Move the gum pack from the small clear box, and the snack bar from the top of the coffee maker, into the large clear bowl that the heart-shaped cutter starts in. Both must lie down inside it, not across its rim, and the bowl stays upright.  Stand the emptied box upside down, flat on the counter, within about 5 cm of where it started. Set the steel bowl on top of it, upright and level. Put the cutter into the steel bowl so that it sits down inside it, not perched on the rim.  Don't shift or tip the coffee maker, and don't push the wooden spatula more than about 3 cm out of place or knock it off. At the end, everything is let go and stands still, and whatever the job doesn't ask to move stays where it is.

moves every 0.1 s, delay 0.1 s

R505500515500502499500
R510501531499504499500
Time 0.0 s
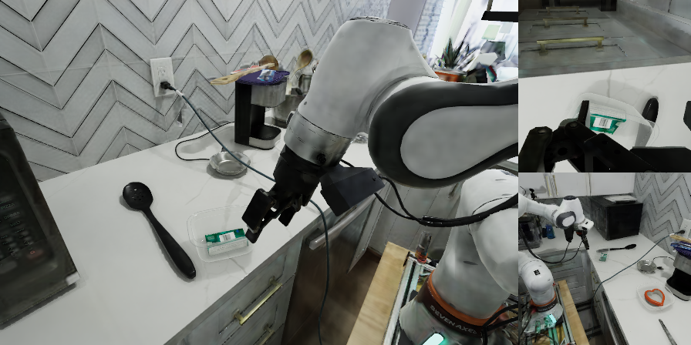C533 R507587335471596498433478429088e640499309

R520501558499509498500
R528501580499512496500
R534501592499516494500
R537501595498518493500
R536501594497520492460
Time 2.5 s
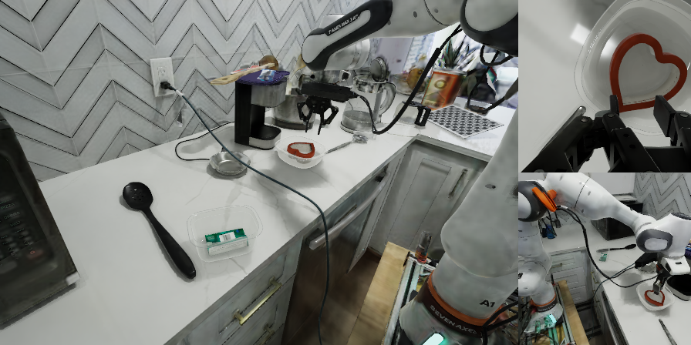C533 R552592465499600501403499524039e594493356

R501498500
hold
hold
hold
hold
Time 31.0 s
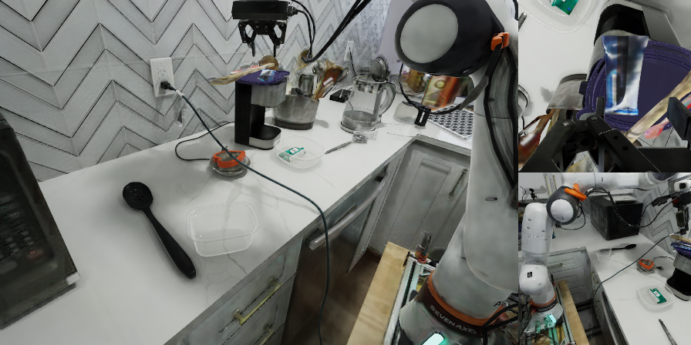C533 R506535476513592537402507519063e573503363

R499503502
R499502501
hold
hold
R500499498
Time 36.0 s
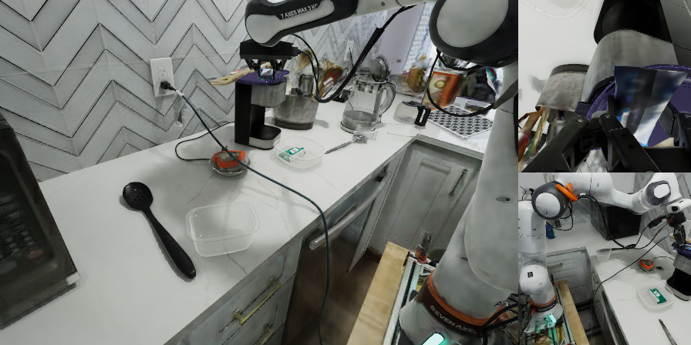C533 R509552481513586550401507513044e580497356

R499503502
R499503502
R499503502
R500487498
R501472495500501500490
R504450490500504500490
R507428484500507500490
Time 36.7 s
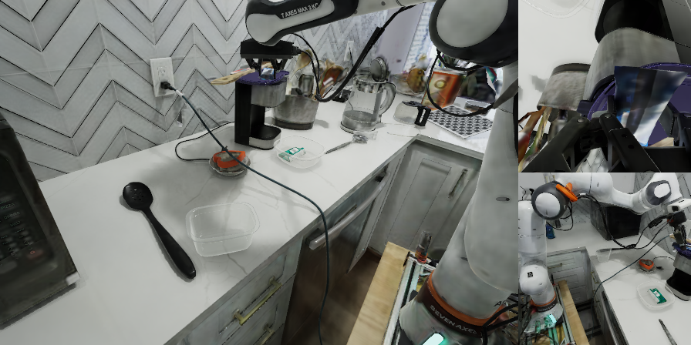C533 R510551481513586550401507514044e581497356

R522435469500509501490
R535450455500511502490
R552481443499515503490
R563506435499517503490
R569528441499518504490
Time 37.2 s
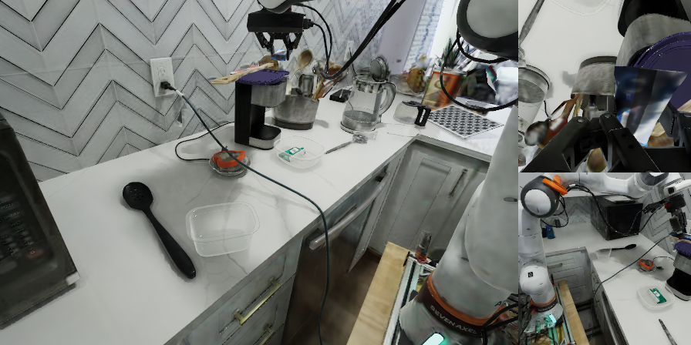C533 R521536473519586548404507527044e586494351

R571541450499518504490
R558559468500519504490
R545571485501519505490
R527583494502519505490
R514589497502519505490
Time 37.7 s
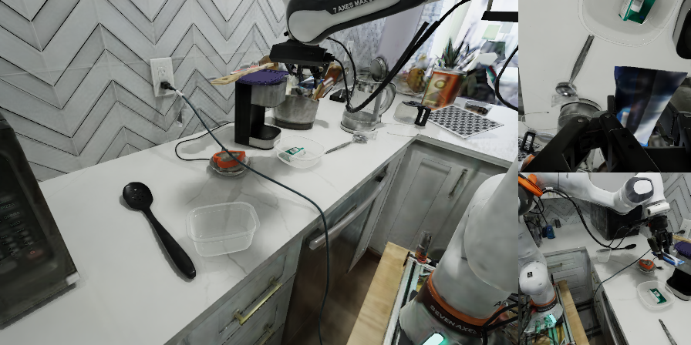C533 R543556462529587540414506550044e599489342

R504590497502518505490
R499589499502517505490
R497585501502514504490
R497581502502512503490
R497552503502508503490
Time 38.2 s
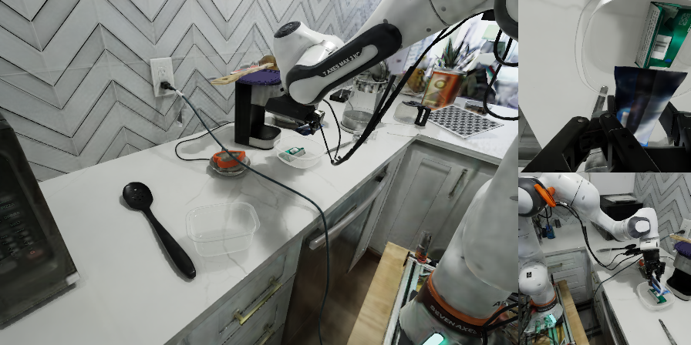C533 R546593460534588534426503567044e593491348

R496525504502505502490
R496501505502503502490
R496489505503502503490
R495486505503501503490
R495486505502501503490
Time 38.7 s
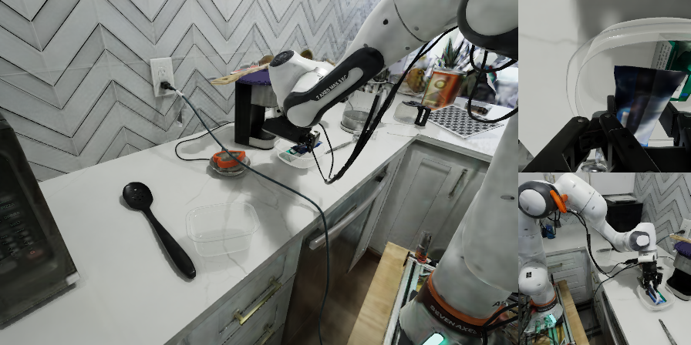C533 R546606460535588532429503570044e588494353

R496487503
R497491501
R499496499
R500500498
R500502497
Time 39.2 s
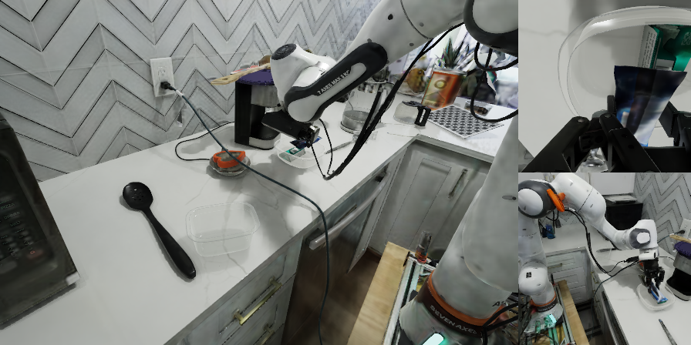C533 R545602461533588534429499571044e589493352

R500503497
R500503497
R500503497
R500503497
R500502497
R501502498
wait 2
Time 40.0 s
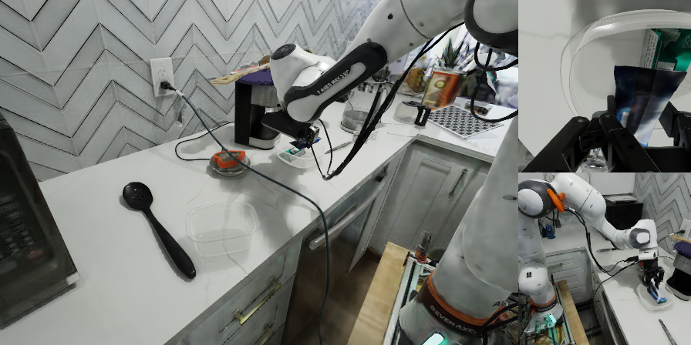C533 R545602461533588533430500571044e589493352

hold
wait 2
R498512501
R497525501
R497531501
R496532503
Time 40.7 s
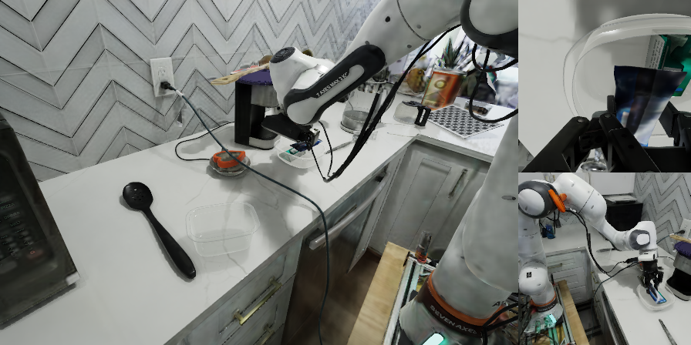C533 R546605460534588532430502571044e588494353

R496526504
R497519505
R497512505503499501490
R498508505503499501490
R498505505503499501514
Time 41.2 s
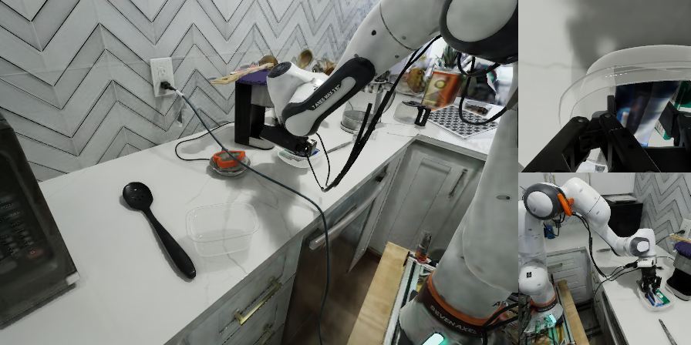C533 R545613460535589530430503571044e584496356

R498505505503499501513
R498505505503499501513
R498505505503499501507
R496488502503499501500
R494472499503499501500
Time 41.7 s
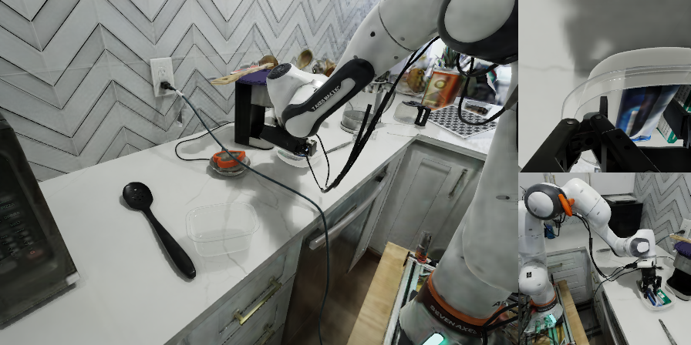C533 R545614460535589531430502571057e584496356

R489456488500501505500
R486442478497502508500
R481448450491505515500
R477459425486506521500
R475474406481507527532
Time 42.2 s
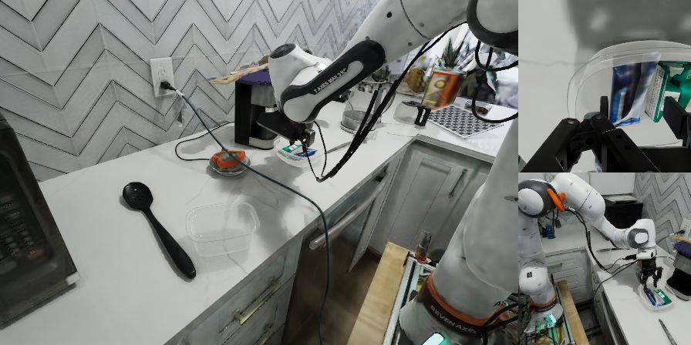C533 R539602455526592528433496574056e590493350

R476485396479508530532
R478490393477509533531
R478492394477510536522
R477493396478510539513
R477493397478511540500
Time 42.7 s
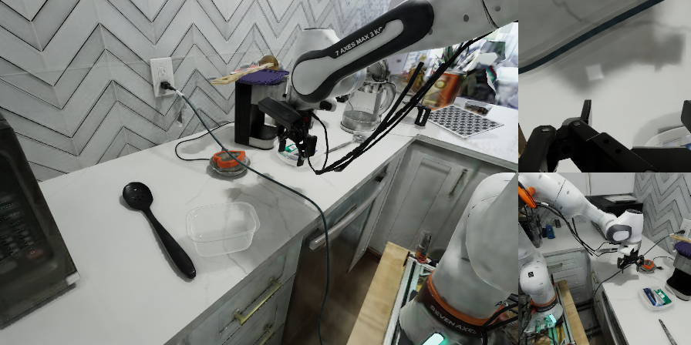C533 R527599420490599500446495584086e607489336

R477495398479511539500
R476495398480511538500
R474499400482510535500
R474502401483509533500
R474516422487507527500
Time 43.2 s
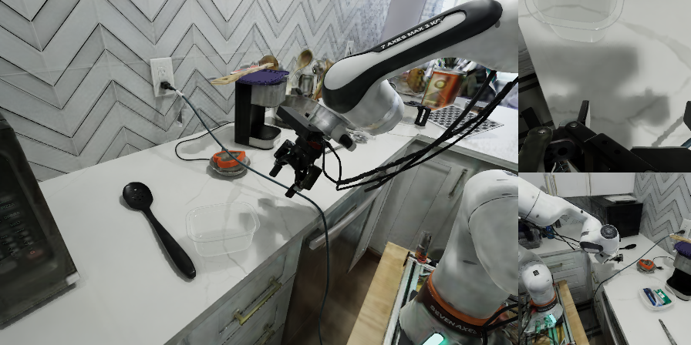C533 R515600384446581480461497592088e628491330

R475529444490506521500e504504549
R485524470494504513500e490499539
R491515490498502506500
R494504503
R494497508
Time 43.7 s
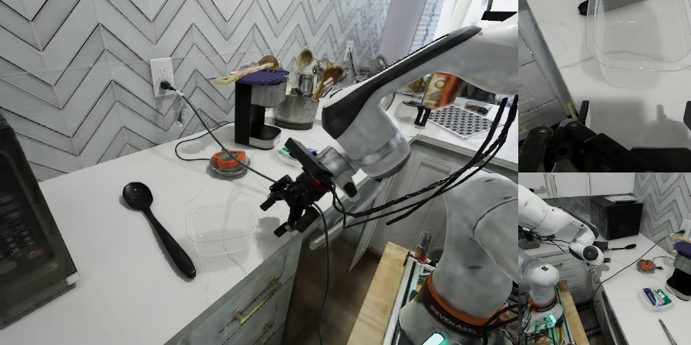C533 R509608365429566474467501594088e633493341

R493493509
R494493508
R494494507
R496496506
R497498504
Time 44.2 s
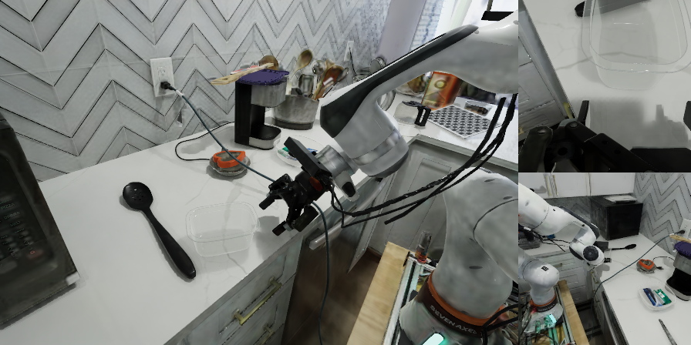C533 R508608366428565475467500594088e633493341

R499499502
hold
hold
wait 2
R497505496499501502500
R493509493498503505500
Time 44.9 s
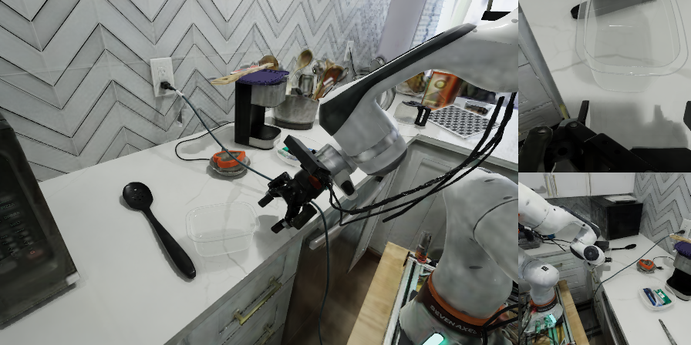C533 R508607367428565476468500595088e631493342

R486514491497504507500
R480518492498504507500
R476519494499503504500
R472519495
R474516497
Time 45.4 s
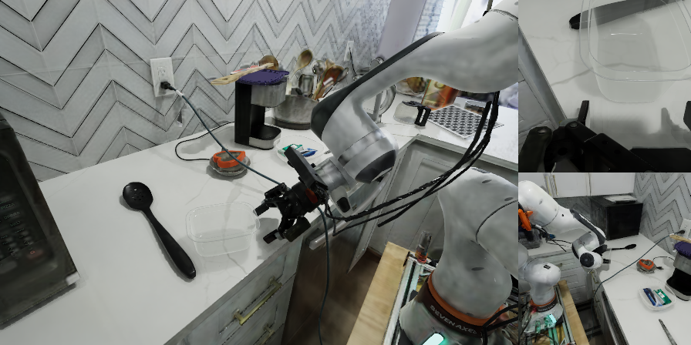C533 R503611363421558478473500596088e624491346

R477514498
R482511498
R486509498
R489506498
R491504497
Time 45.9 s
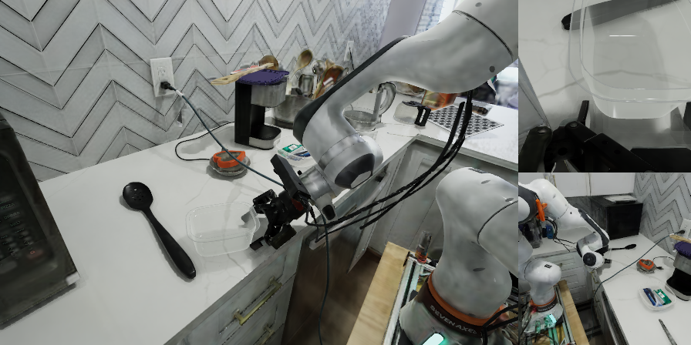C533 R496616362422559479473500596088e610489345

R493502497
R494501497
R496500497
R497499497
R497499497499499502460
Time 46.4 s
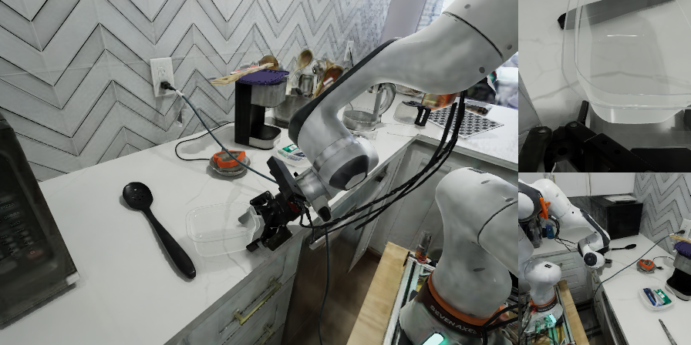C533 R495617363422559479473499596088e607489344

R497499496499499502460
R498499497499499501460
R499500499499500500460
R500500499499500500460
R500500500499500500460
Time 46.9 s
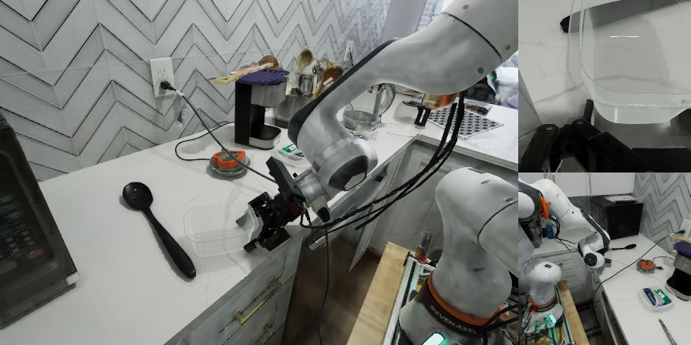C533 R494617362422558478472500596081e606489344

R500488500503498502490
R500476500507495504490
R500465499522486513490
R501456498535478521490
R501455497545473527490
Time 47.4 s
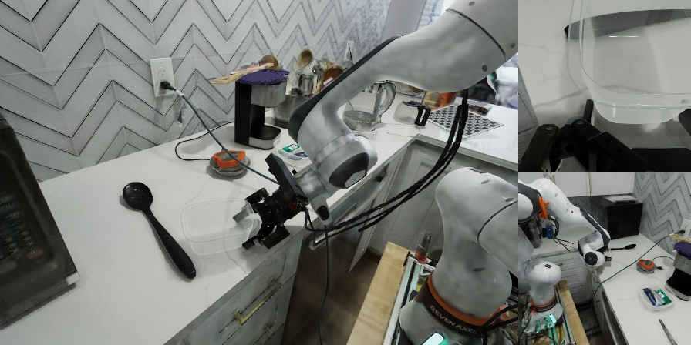C533 R492613362420555477465488593081e609489344

R501458494548471530490
R501463490549469531490
R500467487550469531490
R499471486550468531490
R498474485551468531490
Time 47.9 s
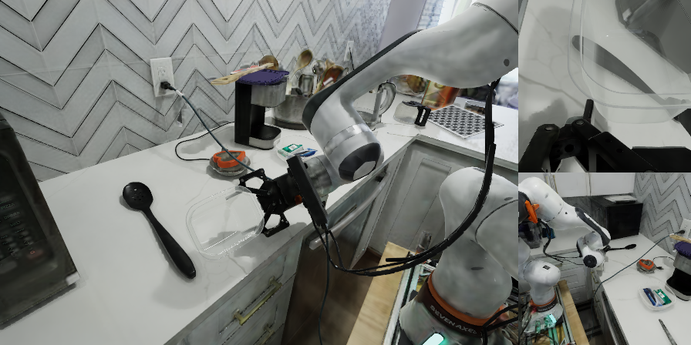C533 R489599360411538474454426549081e617490344

R498476486551467530490
R498479487551468530490
R496481489551468529490
R494483491552468529490
R492484491552468529490
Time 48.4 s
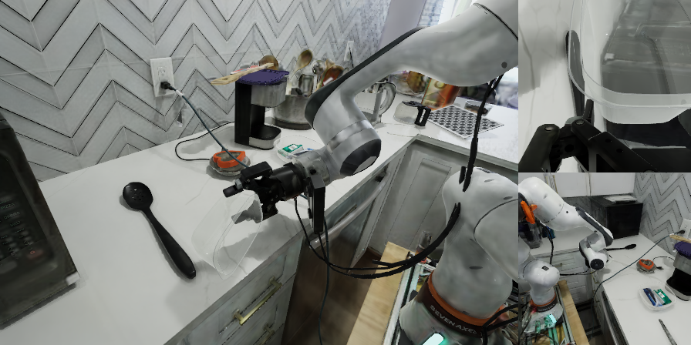C533 R487589355413524457484404478081e617490343

R491484491552467529490
R490484491552467529490
R489483491552467529490
R487482489552467529490
R485480486553467529490
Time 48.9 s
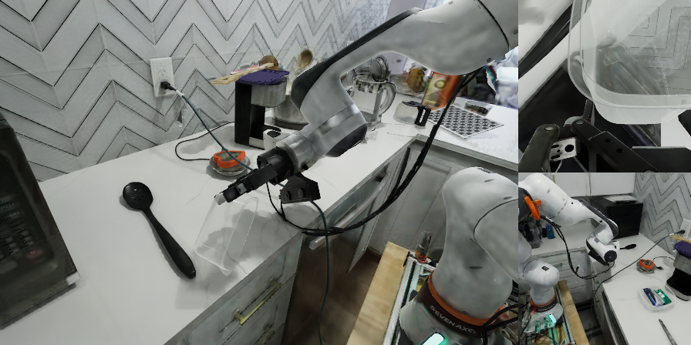C533 R483582352424526441536440428081e612489343

R485491485548470526490
R487503487543473523490e483499493
R492510493529483514490e484499494
R495512498518490507490
R498510503511495502490
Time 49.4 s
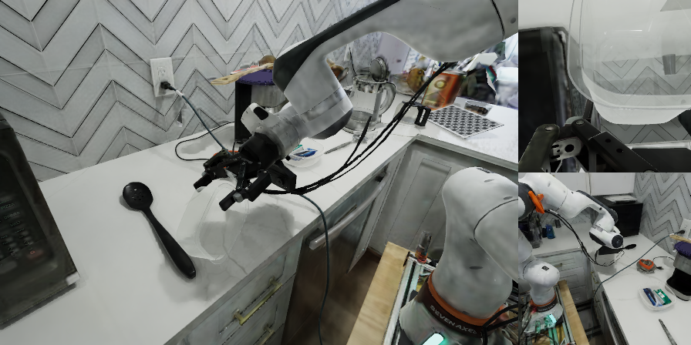C533 R478578346435536433569493428081e609489342

R500506505507497501490
R501503505506498500490
R502502504505499500490
R501501502504499500490
hold
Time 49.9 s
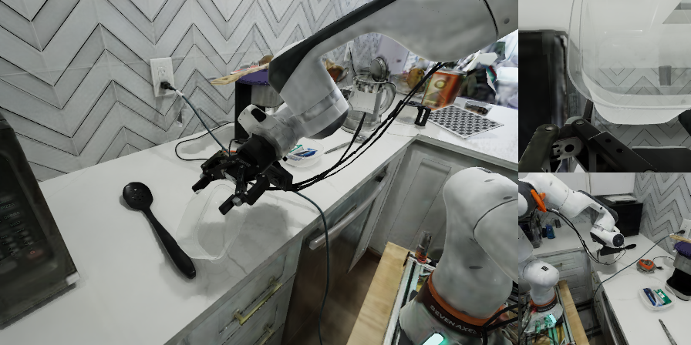C533 R478580347436539434572499430081e607489341

hold
hold
hold
hold
hold
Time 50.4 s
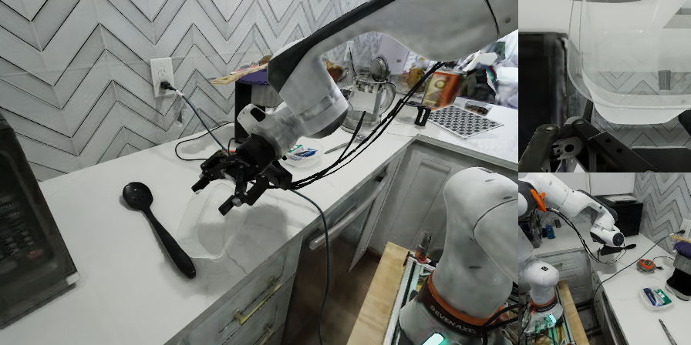C533 R478581347436541434572500430081e607489341

R502504500
R503510501
R504514502
R504518502
R509519508500501498490
R514517513501501497490
R521519521503501495490
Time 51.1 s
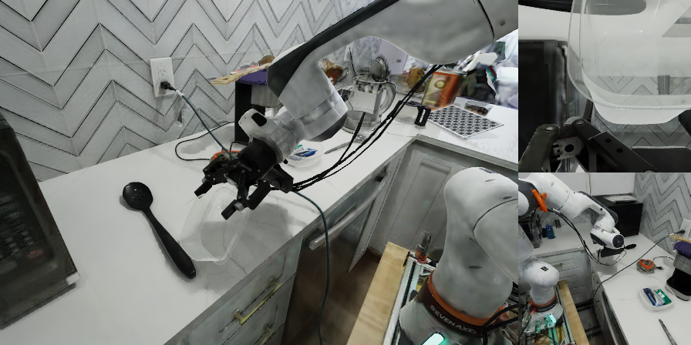C533 R479584348437542435572501430081e606489341

R528524526506500493490
R533532528507500491490
R535538528508500489490
R533544524507501489490
R531548520506501490490
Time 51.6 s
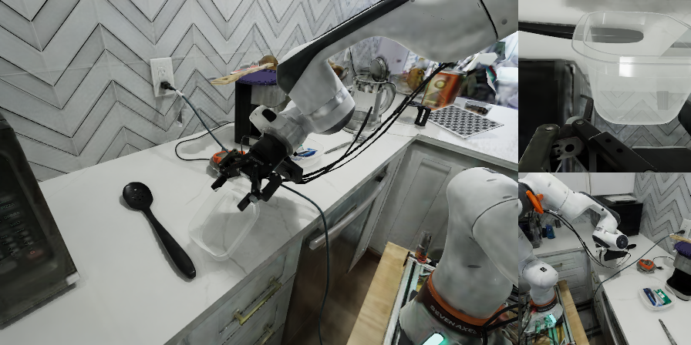C533 R487588359439550439572503431081e608489341

R525545513503500492490
R520541510501500495490
R515534508500499497490
R512529506
R507520503
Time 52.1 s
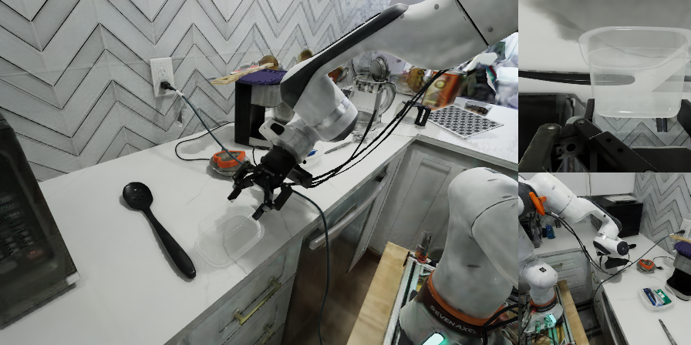C533 R494600365442557442571501430079e605489342

R505513500
R502507498498500500514
R501504498498500500510
R501504498498500500511
R501504497498500500506
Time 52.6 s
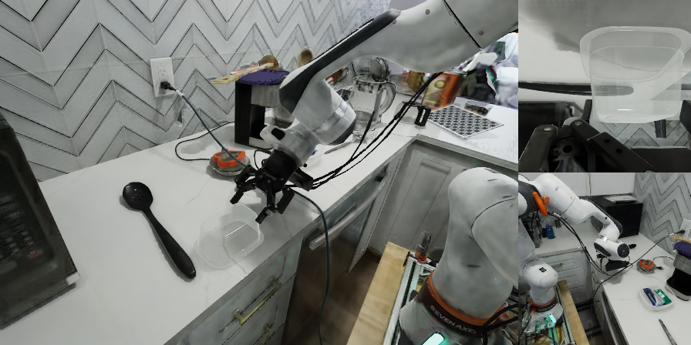C533 R496604366443559442572501430086e603489343

R507492504
R512479510
R519464523492511498500
R524450533485522496500
R522455545476535492460
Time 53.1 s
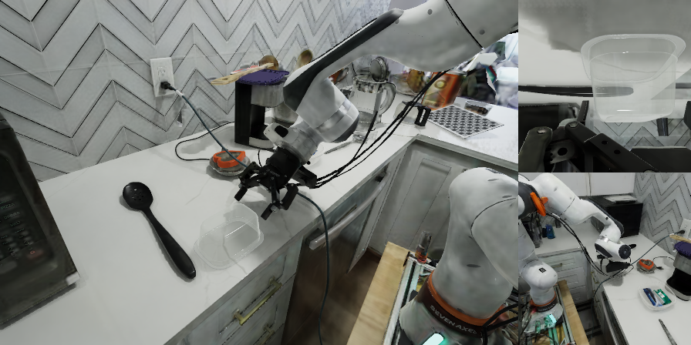C533 R498602370442558443568497427088e605489343

R521466550470544490460
R517481550466549489460
R511493549465553488460
R507500547465554486460
R506502545464554486462
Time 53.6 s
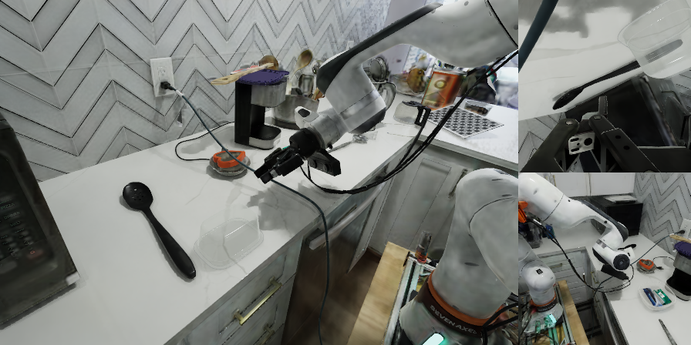C533 R504593391421550463517461410054e616489341

R505501544464554486470
R505501545464554487480
R505502547465554487489
R506503548465555487500
R505505555465555487500
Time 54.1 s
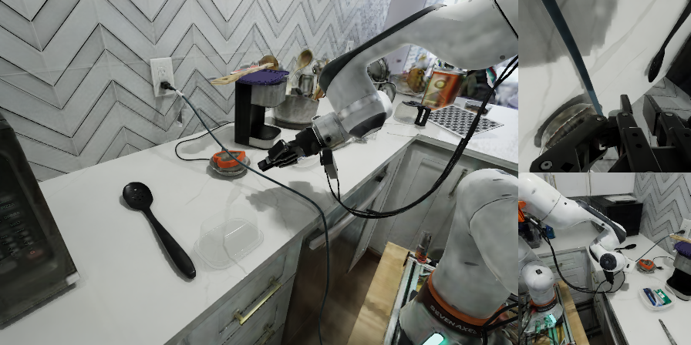C533 R506596410417556497454430445019e616489339

R502506558466553487500
R499506548475540490500
R492516545479534491500
R487525544481532491500
R488522534486524492500
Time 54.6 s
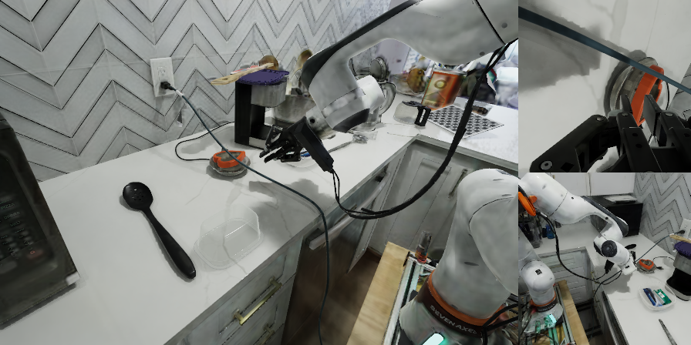C533 R508598426429569516431428504019e608489340

R490516524492515494500
R493509515496508496500
R496501510499505498500
R498497507500504499500
R498495505500503500500
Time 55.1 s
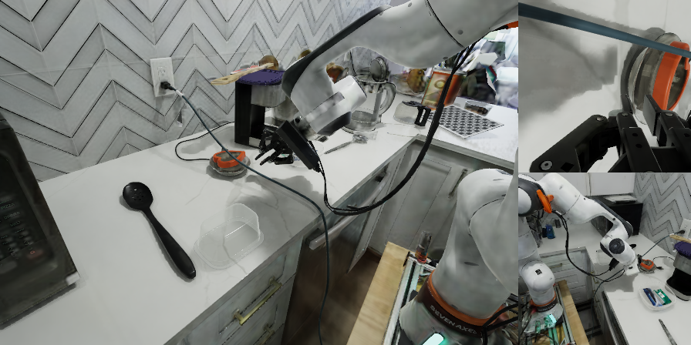C533 R505604432436574519429433521019e597490344

R498496503
R499498501
hold
hold
hold
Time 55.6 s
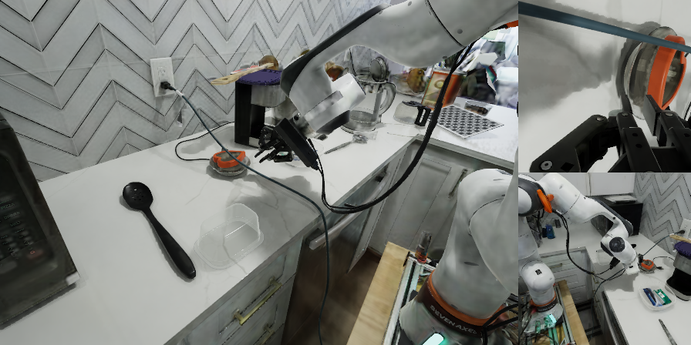C533 R505603433436574521429433523019e596490344

hold
R490511501
R478521503
R473527505
R470531507
R474527508
R478520508
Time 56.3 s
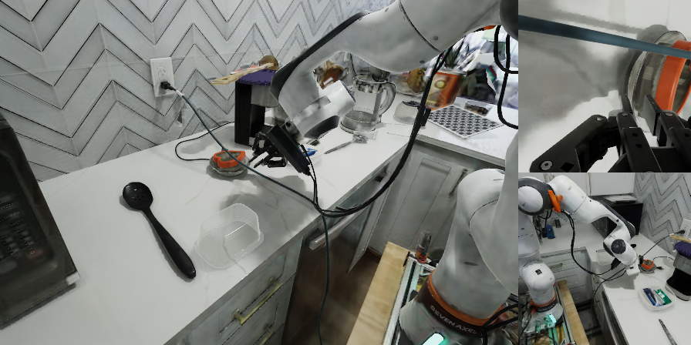C533 R500609433437575521429434524019e589492346

R483513507
R485507505
R489507501
R491506500
R492503499500498502481
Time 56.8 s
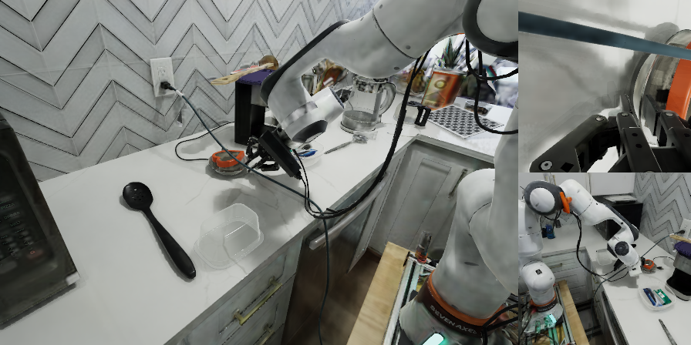C533 R496614436438576521428435524019e582494348

R493502499500498502481
R494501499500498502484
R496504497500499501492
R497503498500499501492
R497503498500499501492
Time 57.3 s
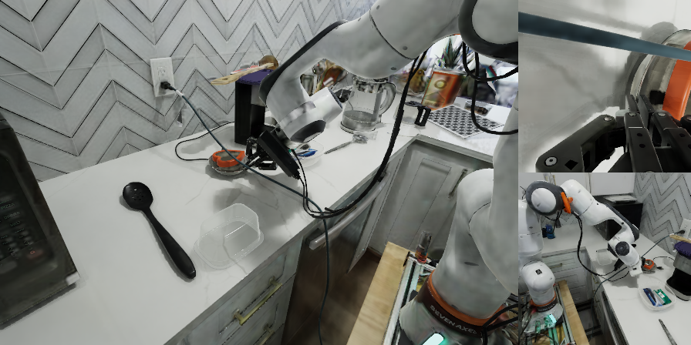C533 R495613436438575521429434523008e581495348

R497503498
R498503498
R499503499
R500503499
R500503499
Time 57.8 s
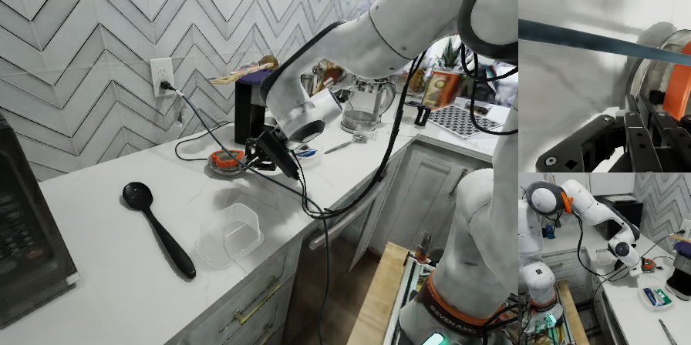C533 R494613436436574521429433523008e580495348

R501503499
R501499500499500498492
R502495500499500496492
R507495503498500494493
R512494505498501493492
R521494510498502495493
R529494514499502497493
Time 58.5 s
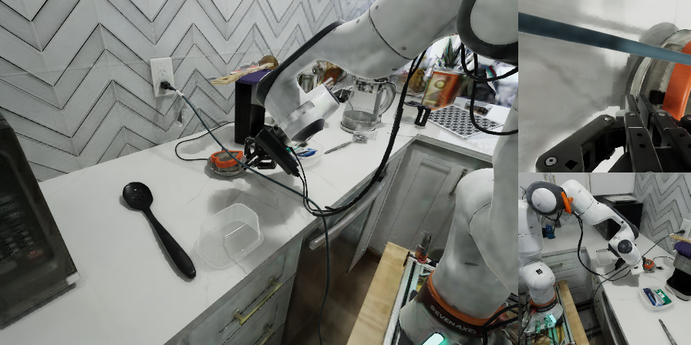C533 R494613436440577519426437522008e580495348

R537491517
R541488517
R539469513499498500492
R535450509499496500492
R529428504499491502492
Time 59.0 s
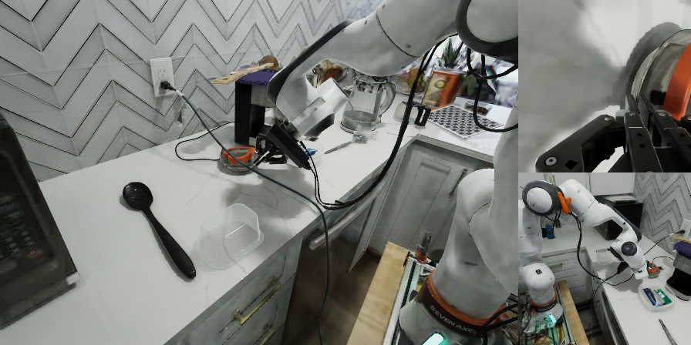C533 R505612444443580519423440522009e584494349

R524410499499488504492
R518411479499484505492
R514418461499483505492
R507439439499480504492
R502458423500478503492
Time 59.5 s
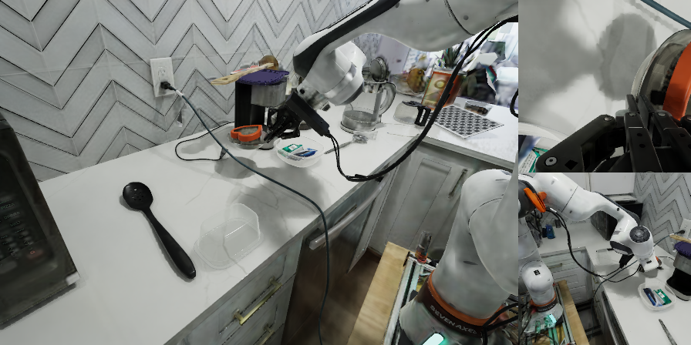C533 R510590442441580507420440508009e602490344

R498476413500476502492
R496486411501475502492
R495493412502474502492
R495496414503474502492
R495497415503475502492
